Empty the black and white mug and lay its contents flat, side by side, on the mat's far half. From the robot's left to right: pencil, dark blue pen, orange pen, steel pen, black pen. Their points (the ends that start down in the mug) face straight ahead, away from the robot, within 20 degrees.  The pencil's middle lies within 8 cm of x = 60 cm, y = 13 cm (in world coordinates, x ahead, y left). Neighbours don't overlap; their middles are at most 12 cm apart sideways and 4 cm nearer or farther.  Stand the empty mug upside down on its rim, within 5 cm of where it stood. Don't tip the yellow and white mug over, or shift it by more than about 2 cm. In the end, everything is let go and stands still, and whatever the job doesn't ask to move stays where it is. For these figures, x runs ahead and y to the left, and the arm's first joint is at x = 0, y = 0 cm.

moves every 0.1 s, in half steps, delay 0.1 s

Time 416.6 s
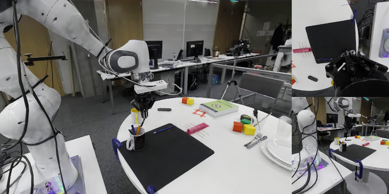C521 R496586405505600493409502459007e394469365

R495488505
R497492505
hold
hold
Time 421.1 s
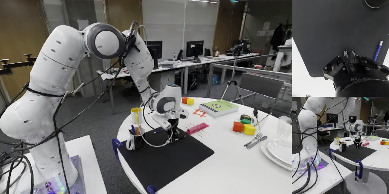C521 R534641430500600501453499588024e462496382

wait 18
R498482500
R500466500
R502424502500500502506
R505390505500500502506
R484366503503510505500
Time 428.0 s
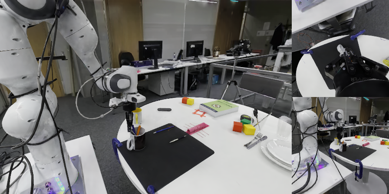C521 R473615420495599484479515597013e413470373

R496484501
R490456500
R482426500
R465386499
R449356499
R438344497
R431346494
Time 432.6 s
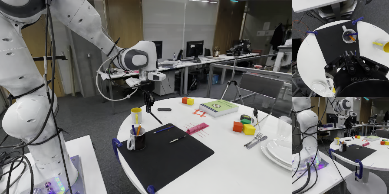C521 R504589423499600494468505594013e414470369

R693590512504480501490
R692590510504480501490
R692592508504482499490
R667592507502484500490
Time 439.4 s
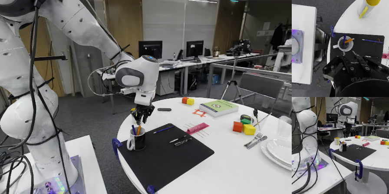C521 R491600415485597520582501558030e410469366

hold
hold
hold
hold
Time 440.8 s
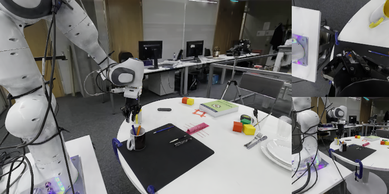C521 R474607431484599500576512564030e412469371

R525550501
R525534501
R522522499
R522520497
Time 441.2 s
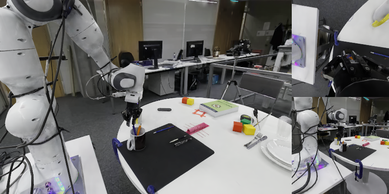C521 R474613431483599500576513564030e417470374

R522520497
R522520497
R522520497496500499470
R518520496496500499470
R513520495496500501474
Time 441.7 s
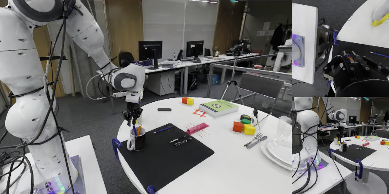C521 R476613432485599499576512564021e418470374

R507518492497500503484
R500518490497500503493
R500518490
R500508490
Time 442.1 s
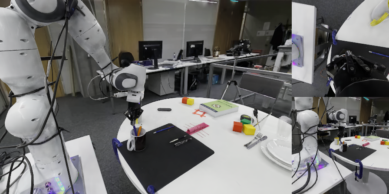C521 R477613432485599499576512564000e419471374

R500500490
R497472495
R494442501
R488402513
R483364526
R477348536
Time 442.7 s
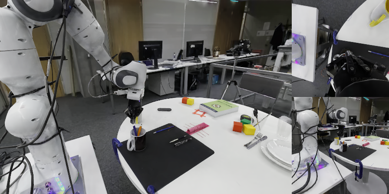C521 R477608433484599498576513564000e416470373

R466344542
R463374538
R463404530
R469442519
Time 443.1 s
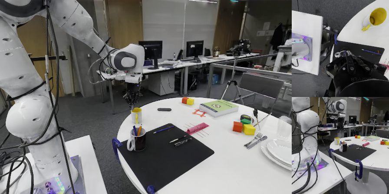C521 R476590437486599497576513564000e406469369

R474468514
R478480511501502506500
R478484511501502506500
R480484510501502506500
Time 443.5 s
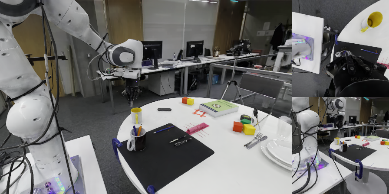C521 R475585438487599497576512564000e403469368

R480484510501502506500
R484484510
R490486508
R493492504
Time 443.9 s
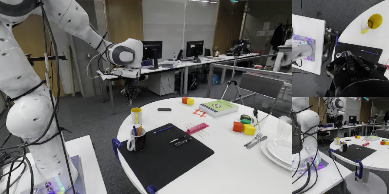C521 R474584439484599498576514564000e403469368

R496496501
hold
hold
hold
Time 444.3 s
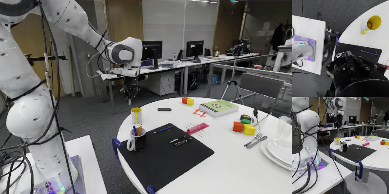C521 R472583439484599498576514564000e402469367

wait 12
R512510487504500499530
R521518475506502499530
R549542443516506499526
R572562415526506499517
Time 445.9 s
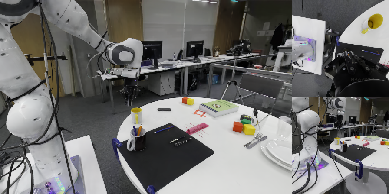C521 R473584438483599498577514563013e402468367

R590576393532508497508
R596584382532508497500
R578570406526506497500
R559556432520502498500
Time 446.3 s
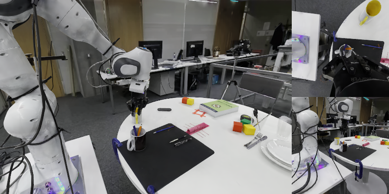C521 R485594422484598514581505559030e405468365

R536534468512498498500
R523518491507496496500
R515508501505496495500
R513504503503496495500
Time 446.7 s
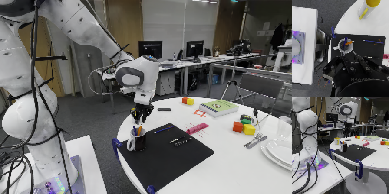C521 R489599416483596520582502557030e410469365

R511504502503496495500
R511504502503496495500
R508504500
R506504499
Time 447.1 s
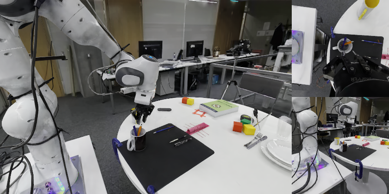C521 R490599416484596521581500558030e410469365

R502504500
hold
hold
hold
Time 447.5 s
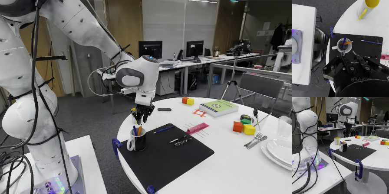C521 R491600416485597521581500559030e410469365

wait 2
R501500504494512501500
R500502510490526502500
R502506528480558504500
R500510541474580503500
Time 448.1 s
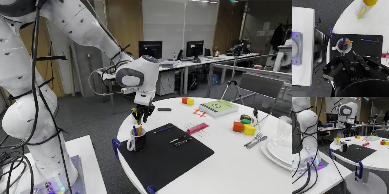C521 R491600417486597521585501552030e411469366

R499510535474568503500
R501510535474576501500
R505508525478562501500
R511508530475574499500
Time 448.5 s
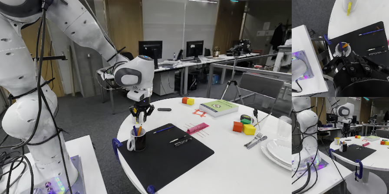C521 R490602423490598516598507518030e411469368

R512506526480564500500
R513508534479576496500
R514508530483562497500
R514512538480578494500
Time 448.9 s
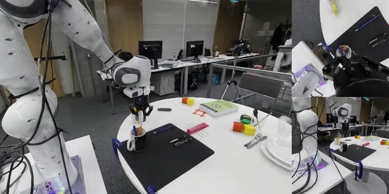C521 R489603427494599509598507483030e412469370

R511522534482576494500
R511532530482572494500
R508534521487550495500
R511532512491528496500
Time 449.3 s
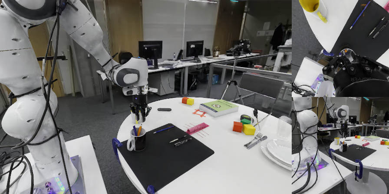C521 R489606431499600503586503450030e415470372

R513518505495514497500
R515508505497508497500
R515500505497504497500
R513496505
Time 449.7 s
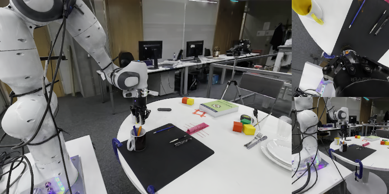C521 R489610431499600501582502443030e419471374

R513496505
R513496505
R511496506
R507498505
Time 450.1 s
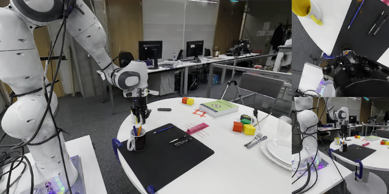C521 R490609431500600501582500442030e419471374

R502500502
hold
hold
hold
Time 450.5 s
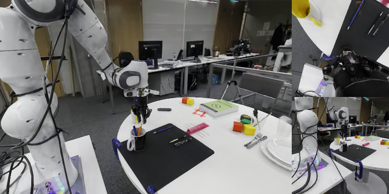C521 R491609432501600500581500442030e420471374

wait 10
R500502498
R498508498
R497518495
R494530491
R492538491
R494542489
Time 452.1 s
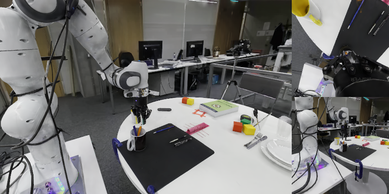C521 R490610432500600500582500442030e420471374

R496538493
R499530496
R502522498
R504514499
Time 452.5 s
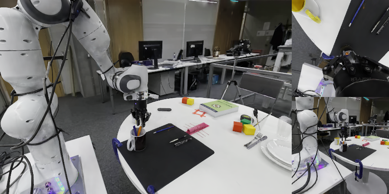C521 R489614430498600498582500443030e423472375

R503512497
R503510497
R502510498503502497470
R502508498502502498470
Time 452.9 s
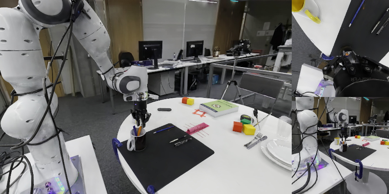C521 R489615430499600499582500443028e423472375

R502504498502502500474
R500502500500502500484
R500500500500500500488
R500500500500500500488
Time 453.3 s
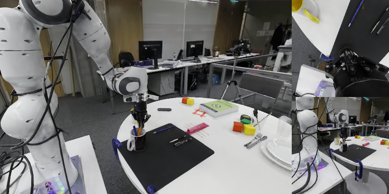C521 R489616430500600500581500442012e424472375

R501494504500500500488
R502488508
R507472515
R511454522
R517432531
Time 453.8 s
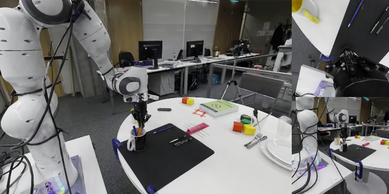C521 R490616430500600500581500442012e424472375

R518412535
R517390539
R513376540
R508370537
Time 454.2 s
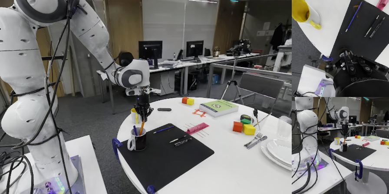C521 R495606434503600500581498442012e420471374

R504370536499500506490
R498392529501500506490
R493416524502500508490
R485448515502498508490
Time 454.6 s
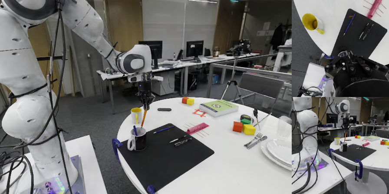C521 R498590438504600499581497441012e414470372

R482468512502498510490
R480480510502498510490
R480482510502498510490
R482482510502498510490
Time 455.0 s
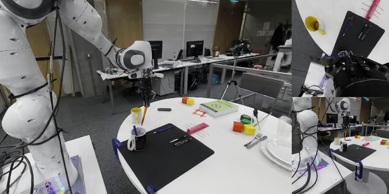C521 R498587439504600500581497441012e413469371

R482482510502498508490
R486484509501496506490
R491488504501496504490
R494492501
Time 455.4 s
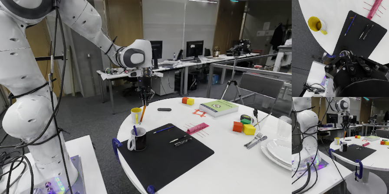C521 R497585440501600500581499441012e412469371

hold
hold
hold
hold
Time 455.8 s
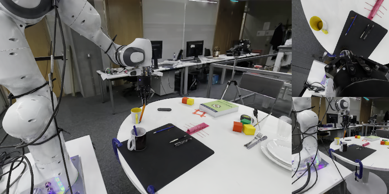C521 R496584440500600500581500442012e412469371

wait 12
R508502500500488500490
R515502501500476500490
R536502505500446500490
R555502507500420498490
R576504512500394498490
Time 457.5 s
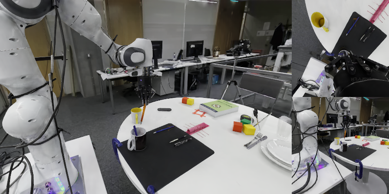C521 R497584440500600501590500456012e413469371

R589508516499380496490
R598524518497372497490
R602536519497368495490
R605552523497366495490
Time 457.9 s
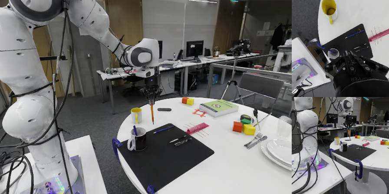C521 R507585440500600501599500514012e420471373

R607562522499366494490
R609568522499366494490
R611570521499366494490
R611570521498366492490
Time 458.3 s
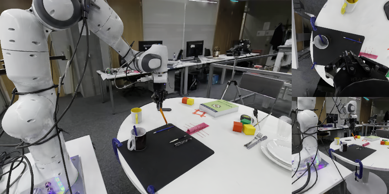C521 R519593442500600501567499574012e432475377

R611570523498364492490
R609570524498366492490
R608570526498368492490
R595570525499384494490
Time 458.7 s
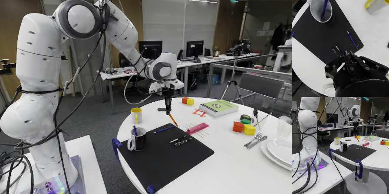C521 R531603443501600501505499600012e445482380

R583572523501402494490
R553568517501434496490
R529564510501458496490
R502554500501478496490
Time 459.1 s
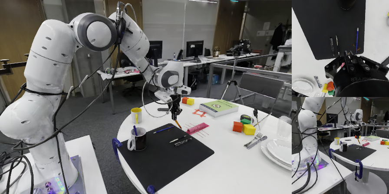C521 R539614444501600501460500592012e456490381

R482544492501488496490
R468542482501492496490
R456548475501494496490
R445568471
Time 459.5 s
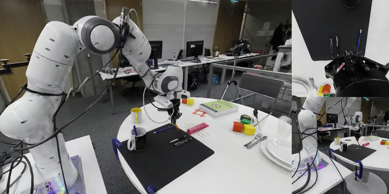C521 R538619444501600501455500589012e458491381

R442584469500496500490
R454594475
R467598480498498500490
R481588490
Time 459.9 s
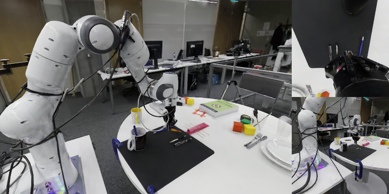C521 R530629440500600501453499588012e458492381

R493576497
R500552502
R505536505
R509522506
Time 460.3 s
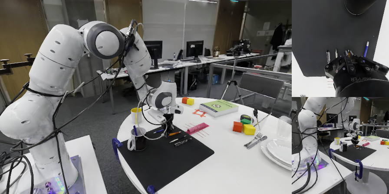C521 R528638438498600500453499588012e461495382

R509514506
R509510506499500496514
R509510506499500496513
R509510506499500496513
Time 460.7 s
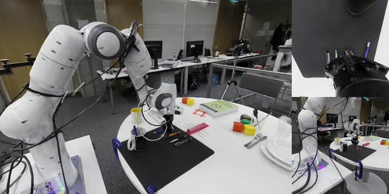C521 R527639438498600500453499588016e462496382

R511510506
R512506508
R510504508
R507502505
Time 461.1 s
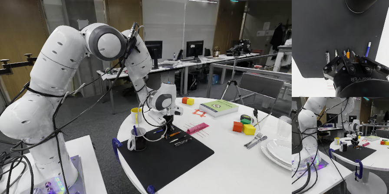C521 R528640438499600500453500588025e462497382

R505500503
hold
hold
hold
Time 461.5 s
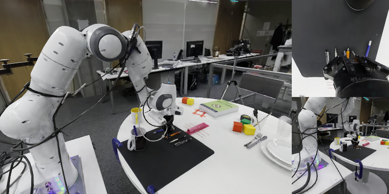C521 R529641439500600500453500588025e463497383

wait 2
R500484500
R500470500
R504430501500500500506
R504392501500500500506
R489362494501512504500
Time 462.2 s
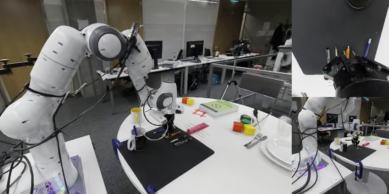C521 R531638440501600500453500588029e461496382

R470348486504526507500
R439366464506552511500
R410392443509576514500
R379422423512596518500
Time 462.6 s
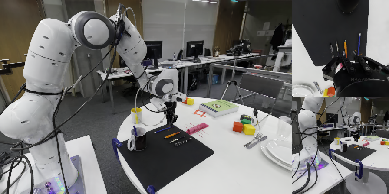C521 R532619440502600503468498595031e452487379

R363440413513608522500
R358448407513616522500
R360448409511620522500
R362448411509620523500
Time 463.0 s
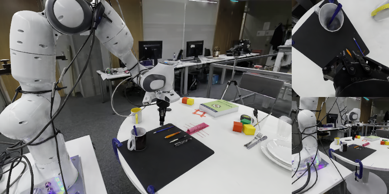C521 R517611431495599510523491597031e438477375

R364448410509622525500
R372450415507614525500
R376452418508606527500
R396460434505582523500
